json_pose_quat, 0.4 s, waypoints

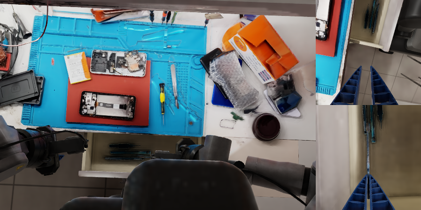R 173 -52 -81, 4 30 -95, 100 1 5, 4. L 174 281 66, 3 -21 -98, -98 -22 1, 18. Camera 138 7 1120, 17 1 -99, 4 -100 0
{"right": {"position": [0.173, -0.052, -0.081], "rotation": [0.092, -0.694, -0.703, -0.123], "gripper": 0.004}, "left": {"position": [0.174, 0.281, 0.066], "rotation": [0.070, 0.777, -0.621, 0.078], "gripper": 0.018}}

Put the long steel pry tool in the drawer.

{"right": {"position": [0.172, -0.050, -0.080], "rotation": [0.093, -0.694, -0.703, -0.122], "gripper": 0.022}, "left": {"position": [0.175, 0.281, 0.066], "rotation": [0.071, 0.780, -0.617, 0.081]}}
